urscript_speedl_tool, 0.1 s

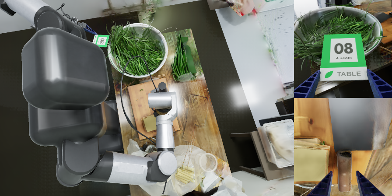R 114 976 128, 12 99 -5, 92 -9 39, 41. L -316 873 565, 90 39 -19, -19 -2 -98, 79. Camera 1057, 0 97 23, 100 0 0

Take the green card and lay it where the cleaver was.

speedl(in_tool([0.000, 0.000, 0.000, 0.00, 0.00, 0.00]), a=5) # right
rq_move(152) # right
speedl(in_tool([0.054, -0.003, 0.135, -0.50, 0.13, 0.19]), a=5) # left
rq_move(88) # left
